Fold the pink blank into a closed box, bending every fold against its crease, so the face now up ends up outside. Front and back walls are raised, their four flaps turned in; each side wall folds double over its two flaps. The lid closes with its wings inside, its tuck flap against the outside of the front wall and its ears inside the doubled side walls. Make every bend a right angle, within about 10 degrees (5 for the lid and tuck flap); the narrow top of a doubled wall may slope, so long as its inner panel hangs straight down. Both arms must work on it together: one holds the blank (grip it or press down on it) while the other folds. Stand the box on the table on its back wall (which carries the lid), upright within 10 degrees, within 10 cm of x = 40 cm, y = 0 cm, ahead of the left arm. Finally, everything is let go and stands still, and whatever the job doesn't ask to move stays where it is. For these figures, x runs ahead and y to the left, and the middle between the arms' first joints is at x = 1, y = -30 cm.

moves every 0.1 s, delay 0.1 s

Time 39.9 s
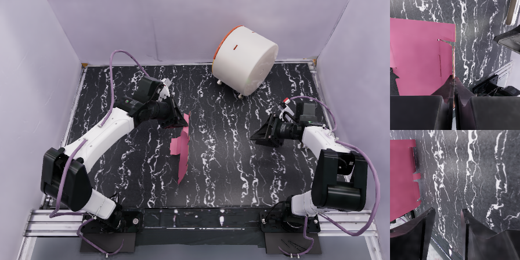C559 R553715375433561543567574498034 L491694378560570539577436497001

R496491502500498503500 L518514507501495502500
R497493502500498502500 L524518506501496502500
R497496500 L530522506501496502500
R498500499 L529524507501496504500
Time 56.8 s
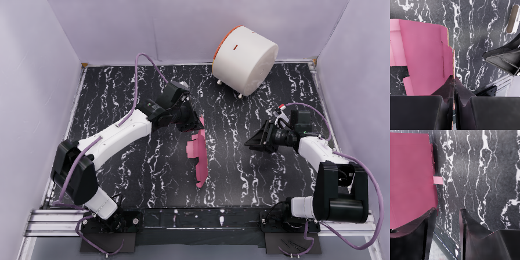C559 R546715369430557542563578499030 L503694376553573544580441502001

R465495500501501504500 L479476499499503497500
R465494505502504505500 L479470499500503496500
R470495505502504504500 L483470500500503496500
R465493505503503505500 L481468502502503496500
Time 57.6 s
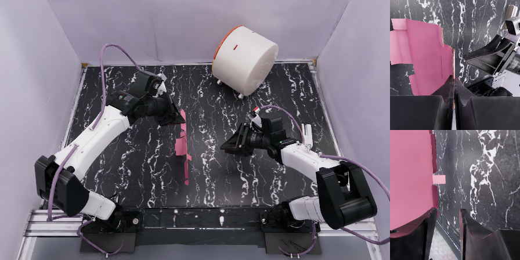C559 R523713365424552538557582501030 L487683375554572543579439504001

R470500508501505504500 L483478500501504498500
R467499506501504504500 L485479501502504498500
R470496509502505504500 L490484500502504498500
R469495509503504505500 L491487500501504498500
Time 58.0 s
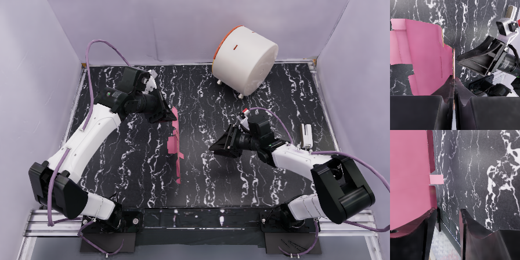C559 R513713364422551537555584499030 L481680375554573543579439504001

R476494510503504504500 L494488502501503498500
R479491512504504504500 L499488503502503497500
R481489514505504504500 L503488503502503497500
R479488513505503505500 L504488503503503497500
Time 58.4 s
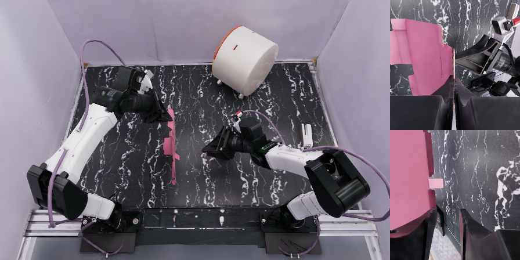C559 R507715363422550538553584497030 L478679375554573541579439504001

R479489512505502505500 L504488504503503497500
R482488512505503504500 L504488504503502497500
R483488513505503504500 L503490504502502498500
R483487513505502504500 L502494504
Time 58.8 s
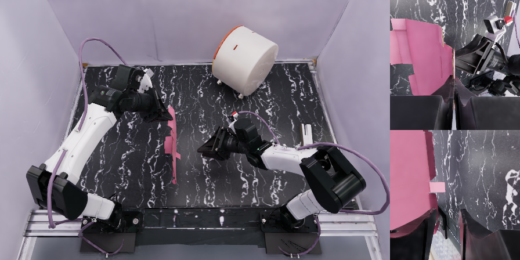C559 R503715362422549538552585497030 L478677375556572542578438502001

R484488512505502504500 L501499503
R486489511504502504500 L501503502
R488489511505502503500 L501506501
R490489511505502503500 L500506501
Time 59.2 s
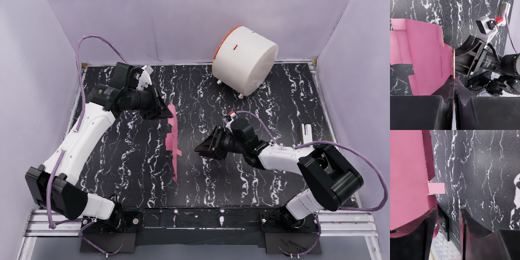C559 R500714363421548538551586497030 L479675375557570542577437500001

R492490512505502503500 L500506501
R493490511504502503500 L500504501
R493491511504501503500
R493491510504501503500
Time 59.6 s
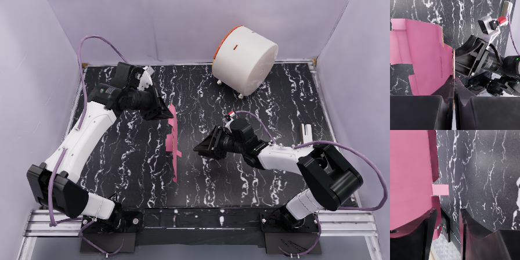C559 R500714363421548539551586497030 L479676375557571541578437501001

R494492509504501502500
R496494506503501502500
R498496503
hold
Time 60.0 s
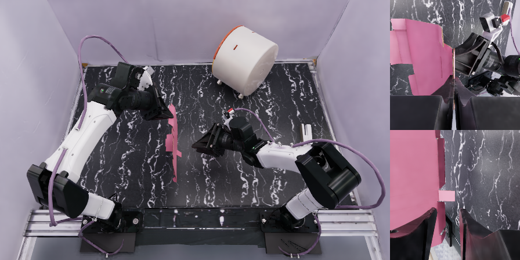C559 R498711366421544541549587500030 L479676375557571541578437501001

hold
hold
R500502499
hold
R495508497499500501480
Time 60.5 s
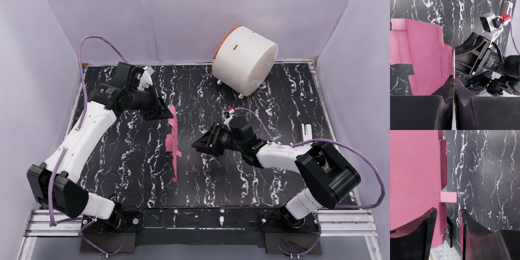C559 R498712366420544541549587500030 L479676375557571541578437501001

R490513495500500503480
R487519493500500505486
R487522491500500506500
R489523491500501507500
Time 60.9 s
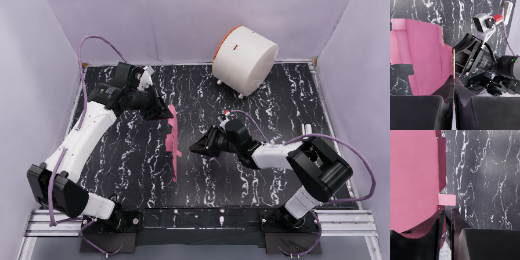C559 R494716364419542540546589500010 L479676375557571541578437501001

R489520492500502508500
R486512494501502507500
R485505497501502505500
R483499499502502504500
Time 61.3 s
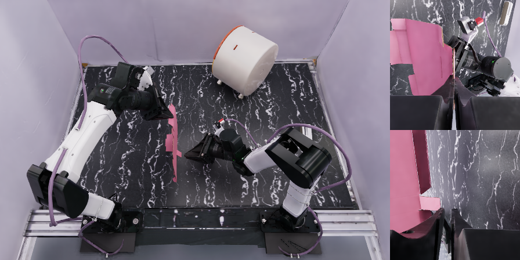C559 R489723362417539539542591499010 L479676375557571541578437501001

R482498501502502503500
R477498503502502502500
R475498504
R477497503
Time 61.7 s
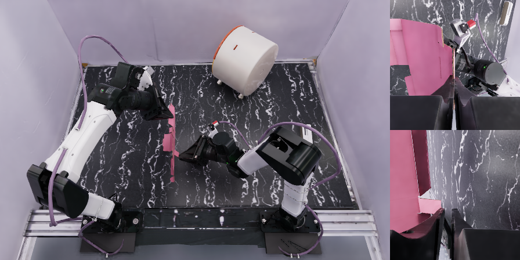C559 R481723361416537540540592500010 L479676375557571541578437501001

R481498503
R485500503
R487502503
R484503502498502498500
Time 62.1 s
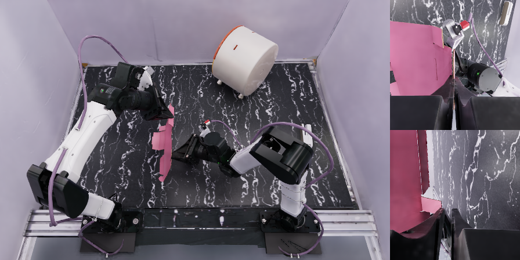C559 R475721362415534541538592502010 L479676375557571541578437501001

R481503501498502497500
R499511500498501497500
R519520500498501497500
R535522501498502496500
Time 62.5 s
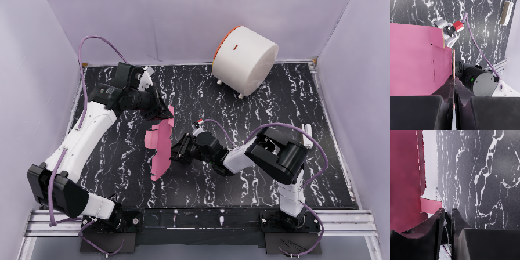C559 R470720361415533541537593502010 L479676375557571541578437501001

R542519501498501497500
R541511501
R538501500
R534490498502498501500
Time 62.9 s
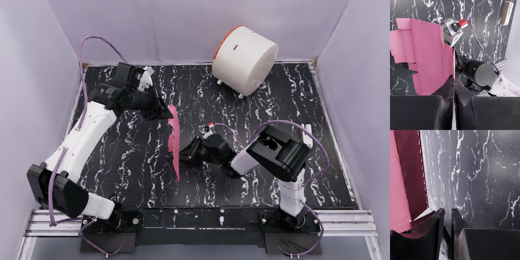C559 R480727362418539542541591496010 L479676375557571541578437501001

R529481497504497502500
R524476497504497502500
R518483496504497501500
R518492494502497499500
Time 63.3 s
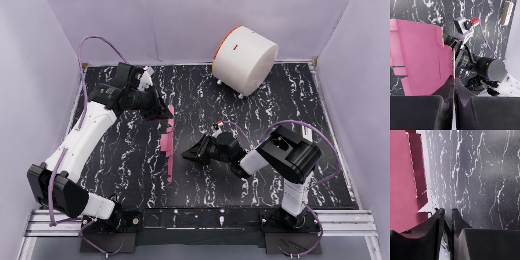C559 R488722364417535543538593499010 L479676375557571541578437501001

R518499493500497498500
R519500493499498497500
R519497494
R518496494
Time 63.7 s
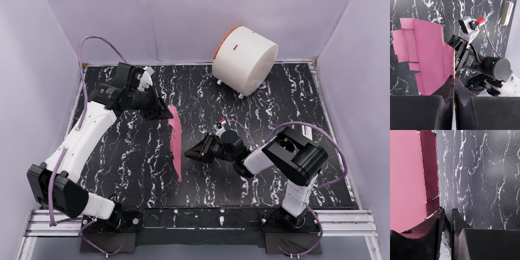C559 R490721363417535542538592498010 L479676375557571541578437501001

R518498493500498498500
R518500494500498497500
R515502493500498497500
R512503493500498497500
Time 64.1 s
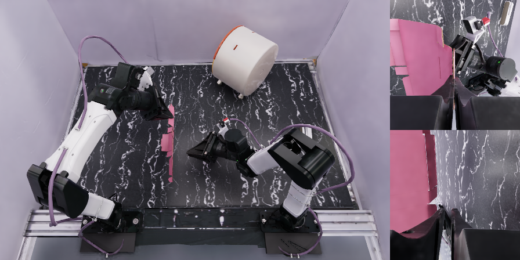C559 R493719364416535542538593499010 L479676375557571541578437501001

R510503493
R510504493
R510504493
R510503494
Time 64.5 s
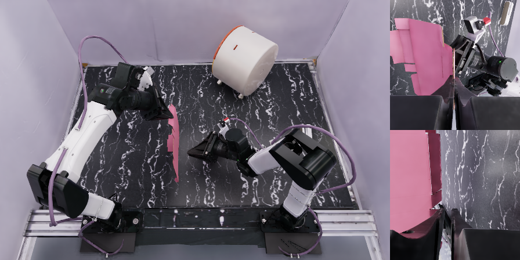C559 R493719363416535542538592499010 L479676375557571541578437501001

R509502495
R505501497
R502501498
R501502499
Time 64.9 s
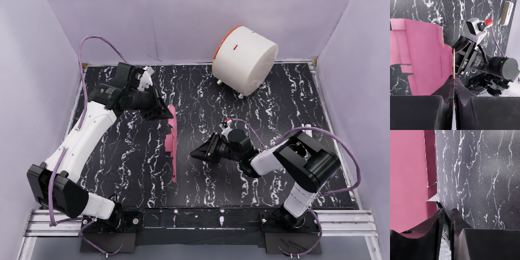C559 R495719362416536541540592500010 L479676375557571541578437501001

hold
hold
hold
R515500501
R530500501
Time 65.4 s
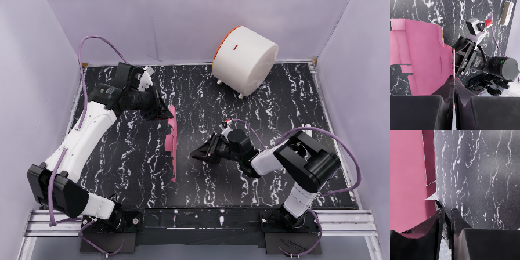C559 R496720362416537541540592500010 L479676375557571541578437501001

R537499501
R539496501 L500510500
R537496497501497501500 L500520500
R536499495500496501500 L500525499
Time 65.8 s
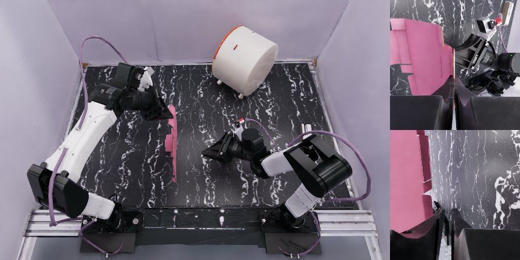C559 R508720364418537544540592498010 L479678376557572541578438501001

R537499498500496497500 L504523500
R536497501500495493500 L510519503505500498500
R529497501500495493500 L511512503506500497500
R530496503499494491500 L515507503506500497500
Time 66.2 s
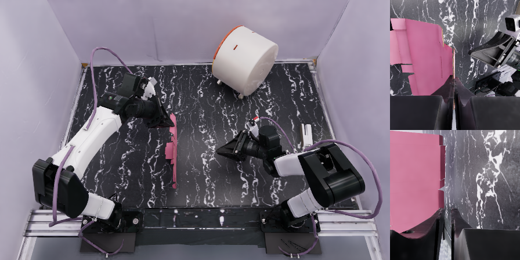C559 R523718365420539546543590498010 L479692375555574538579439504001

R531497506498494490500 L518500503506500497500
R528498505498495491500 L517495503505499497500
R531497505498495490500 L518499502504499498500
R532498502497494490500 L518504502502499498500
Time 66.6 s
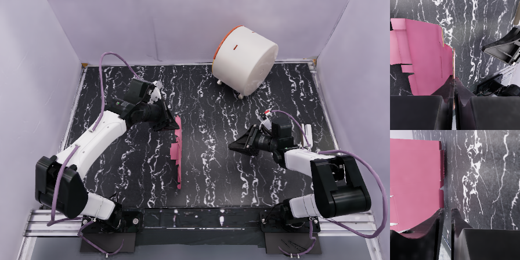C559 R533717369424546546551586499010 L484693375556572540579438501001

R528496503497495491500 L516506501
R531495504498495491500 L523510502
R532495502498494491500 L529512502
R528495502498495492500 L528511502
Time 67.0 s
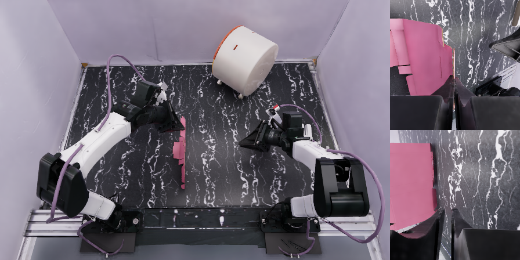C559 R544716372429554545560580499010 L490696375557572541578438500001

R517497500498495495500 L532515502501498500500
R503503494496495499500 L533517504501497501500
R498504493495495501500 L527514504501497501500
R497502497496497502500 L527519503501497503500
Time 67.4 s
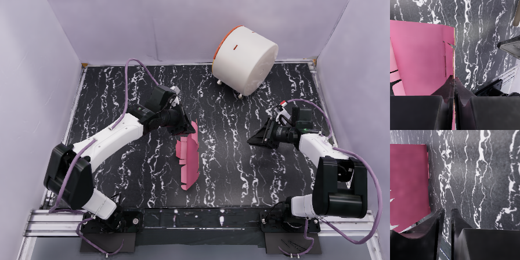C559 R549715373431557545564577501010 L498701375556572540579439499001

R497500499496498502500 L527520505501497505500
R498499501497498502500 L522515505502497504500
R498499502498499502500 L521514504502498505500
R498498502 L518507507503497504500
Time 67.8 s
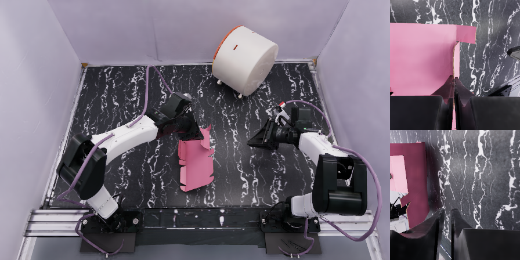C559 R548716372430558542563577500010 L505712373551577537583445500001

R499498501 L519504510504497503500
R499498501 L522507509504498504500
L522513508503498506500
L521515507503498508500
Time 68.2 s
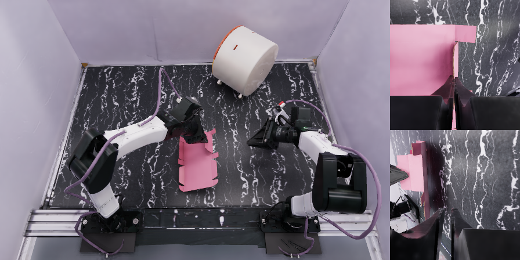C559 R548715372429557541563578500010 L509717374546580538586450501001

L520515507503498508500
L514507507504498505500
L510503506503498504500
L508500507503498503500
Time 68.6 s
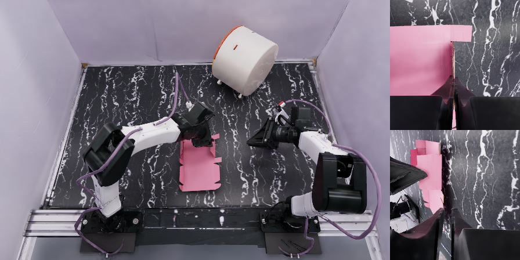C559 R548715372429557541563578500010 L513725374539584539591458500001

L510501507503498503500
L510503504502499503500
L509502503502499503500
L508500503502499502500
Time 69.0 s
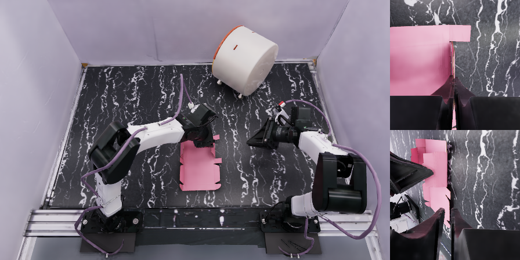C559 R548715372429557541563578500010 L514728374536585539592461500001

L508498504502499502500
L508498504502499502500
L508499504502499503500
L507498503502499502500
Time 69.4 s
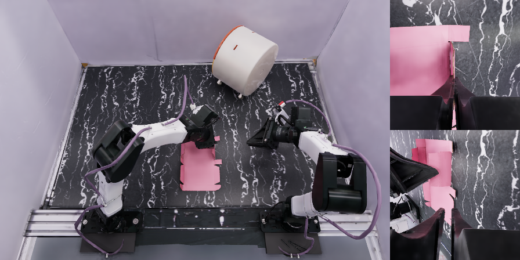C559 R548715372429557541563578500010 L515730375534585540593463500001

L505498502502499502500
L502498502
L502498502
L502498502
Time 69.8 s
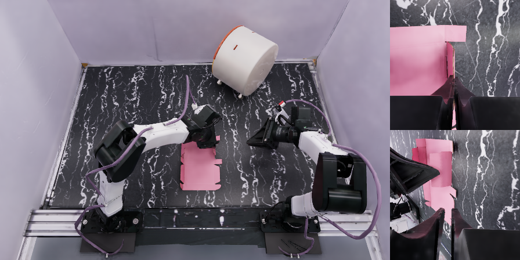C559 R548715372429557541563578500010 L516730375534585540593463499001

L502498502
L501498501
L500498500
L499498500
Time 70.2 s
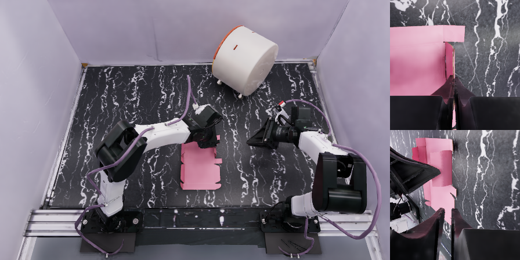C559 R548715372429557542563578500010 L517730376533585542593464499001

L499498499
L500498499
hold
L501498499
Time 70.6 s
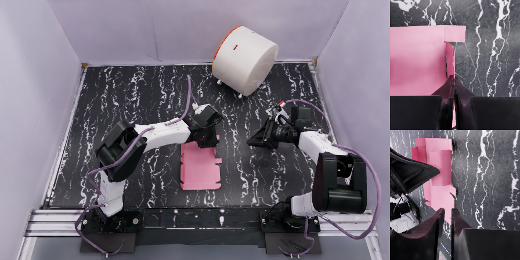C559 R548715372429557542563578500010 L516730376532585542594465500001

L501498499
L502498499
R500500500500500499529 L501498499500500499534
R500500500500500499529 L501498500500500499534
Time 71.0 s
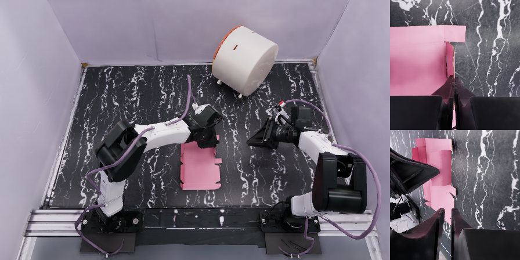C559 R548715372429557542563578500018 L516730376531585542594465500005

R501500500500500500521 L501498500500500499528
hold
hold
hold
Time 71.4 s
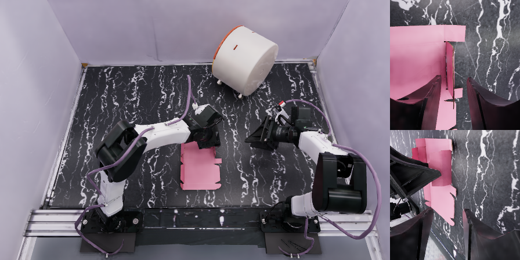C559 R548715372429557542563578500039 L516730376531585542594465500034

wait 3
L498492497
L496486494
L493480491
L491474488
L480471492500500502500
L468472497500500504500
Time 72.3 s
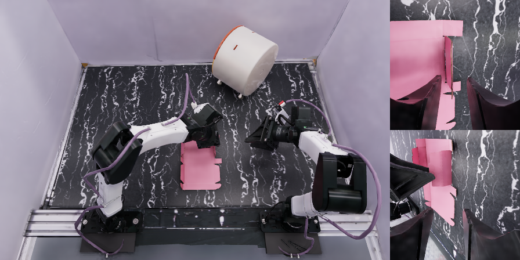C559 R548715372429557542563578500039 L515724374533585542593464500034

R486502502500500492500 L458476502499500507500
R472503505500500484500 L452477506499501509500
R460504509500500477500 L447486505499501508500
R457503512501502473500 L447493500499502506500
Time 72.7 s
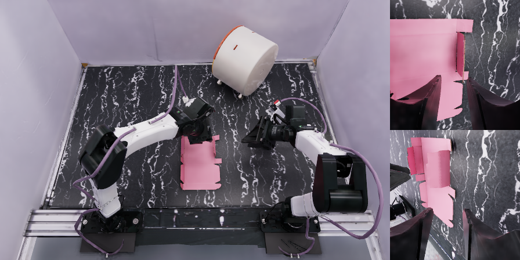C559 R540715372433564538570571504039 L504717376528586542595469502034

R478504513501507479500 L461498496500503504500
R485510512499509479500 L461506492499503504500
R489517510497510480500 L466510492498504503500
R485517509496508480500 L465511492498503503500
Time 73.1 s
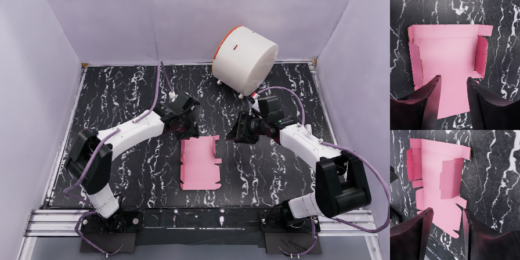C559 R531714376447574541582556506039 L494715376526587542595470502034

R487513505497506485500 L473507496
R498511504498506490500 L479504498
R506511503498506493500 L483503497501503500500
R507510503498505495500 L482506497
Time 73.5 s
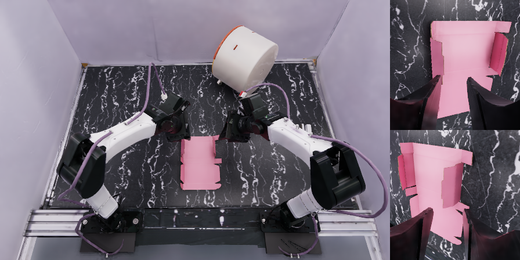C559 R526715376454579540588548505039 L487716376526587541596471502034

R505509502498504496500 L482505498
R504508502499504497500 L485503499
R503506502499503498500 L487503499
R501504501 L487504499
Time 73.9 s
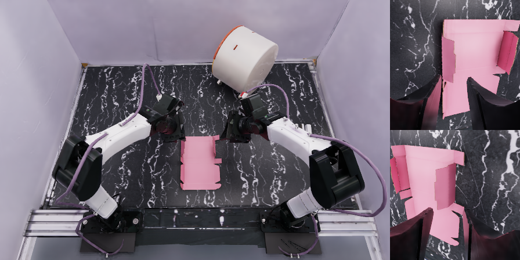C559 R527716376457581541589546503039 L483717375526588541596471502034

R500502500 L486504498
L489504498
L492503499
L495503499
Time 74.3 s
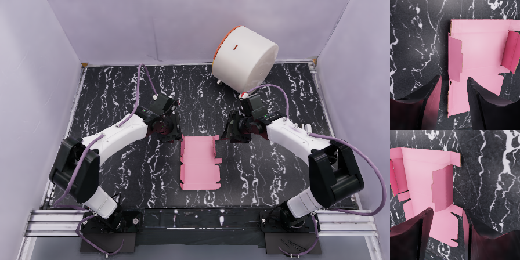C559 R528717377459581541589545501039 L480717375526587541596471502034

L495504499
L495504499
L495504499
L496503499
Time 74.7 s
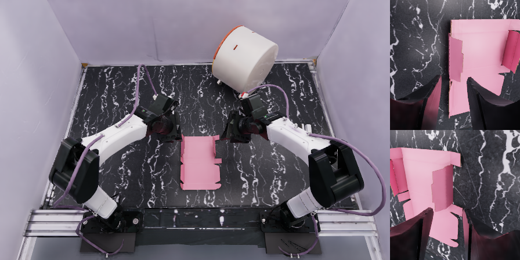C559 R528717377459581541589545501039 L480718375526587541596471501034

hold
hold
hold
hold
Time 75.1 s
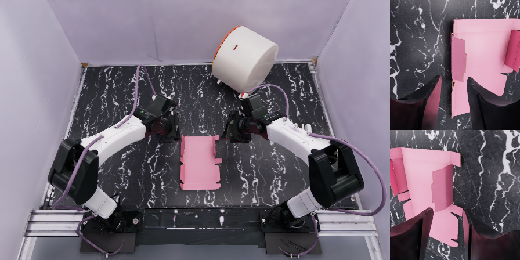C559 R528717377459581541589545501039 L479718375526587542596471500034

hold
hold
R487505499504503500500 L507505499504498504500
R477509498508506500500 L513509499507497507500
R475510497509507500500 L514510499508496508500
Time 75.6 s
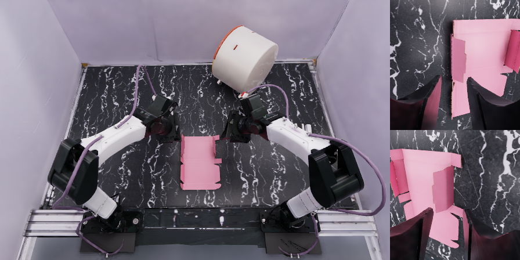C559 R525718377459580543589545501039 L480718375525587543596473499034

R481512499506507500500 L512513501506496506500
R491510507505507501500 L505517505504494504500
R495513510504507500500 L501522506502494504500
R496518506502505499500 L502524504500495503500
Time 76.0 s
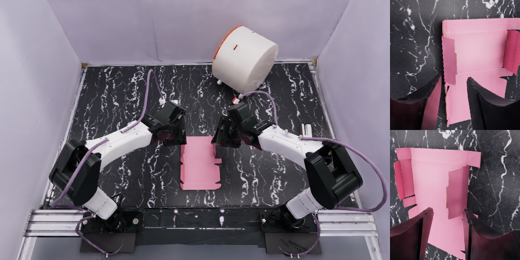C559 R519720375459578548589546502039 L484720374523585548597475498034

R498517503500503499500 L502521504500496503500
R497514501 L504519502500497502500
R498511501 L504517502500498502500
R498511500 L504517501500498502500
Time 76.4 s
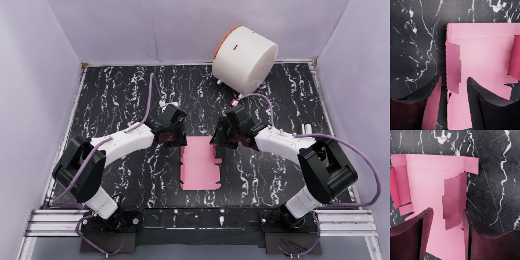C559 R518724376460577549589546500039 L484724375522584549597475499034

R498513499 L503518501499498503500
R498513499 L503519500499498503500
R498513499 L503518500499498503500
R500511499 L502516500499498503500
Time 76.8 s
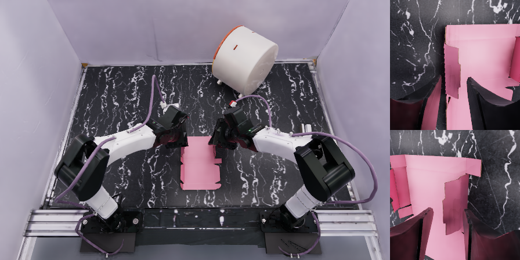C559 R516726376460577549589546500039 L485726375522584549597476499034

R501508500 L502513500499498503500
R502506500 L501511500499498503500
R503506499 L501510499499498503500
R503506499 L500510499499498503500
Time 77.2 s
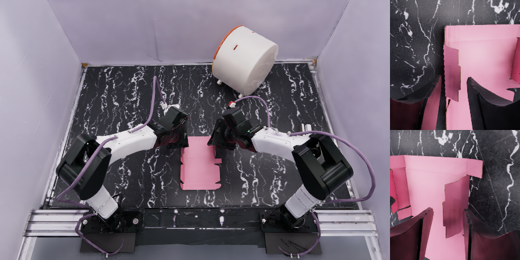C559 R516727376459577549589546500039 L485727375522584550597476499034

R503506499 L501510499499498503500
R503506499 L500509499499498502500
R502504499 L499506500
R501502499
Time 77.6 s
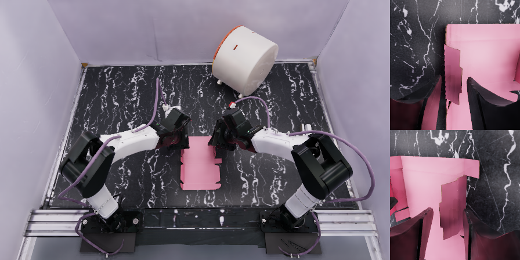C559 R516728376461578549589545499039 L485729375519585549597478500034

hold
hold
hold
hold
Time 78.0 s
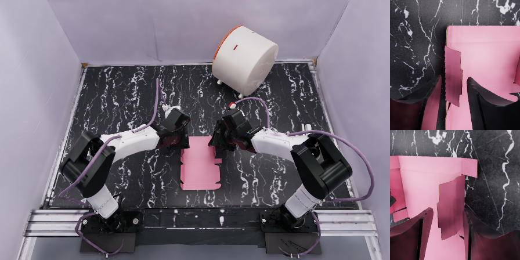C559 R517728376461578550589545499039 L485730375519585549597478501034

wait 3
R502501500501500500495 L498500500500500500495
R505503500501500500495 L495501500500500500495
R505503500500500500495 L495501499500500500495
R505499502501500500495 L496499500500501500495
R503496503501500501495 L497496502500500499495
